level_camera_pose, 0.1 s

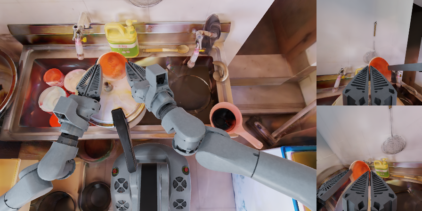R -102 559 331, -53 34 78, 85 30 44, 3. L -208 554 318, 25 0 97, 97 -6 -25, 2. Camera 1186, 0 95 31, 100 0 0
R474640333447534578585530544003 L448638330525500597597494475002

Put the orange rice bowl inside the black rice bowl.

R474641333447535578585530544000 L448638330525500597597494475000
